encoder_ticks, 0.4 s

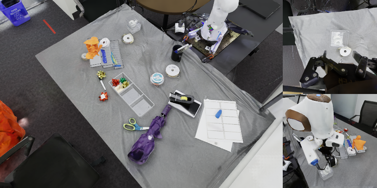R joints -48 23 -6 -104 4 127 -51, 379 -515 219, -1 1 -100, 11 99 1, 88. Camera 1107 418 1129, -30 -33 -89, -74 67 0
1499,2307,1978,859,2091,3492,1465,88

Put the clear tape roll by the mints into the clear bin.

1505,2299,1974,849,2091,3496,1466,88
